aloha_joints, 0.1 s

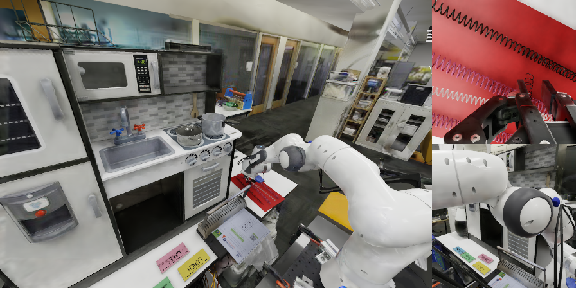R joints -27 84 -1 -58 5 152 40, 669 -346 42, 16 -5 -99, 94 32 13, 23. Camera 79 524 907, 66 -58 -48, -63 -77 6
[-0.463, 1.472, -0.024, -1.020, 0.084, 2.650, 0.691, 0.27]

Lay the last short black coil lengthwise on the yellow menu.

[-0.464, 1.506, -0.027, -0.975, 0.083, 2.642, 0.693, 0.27]
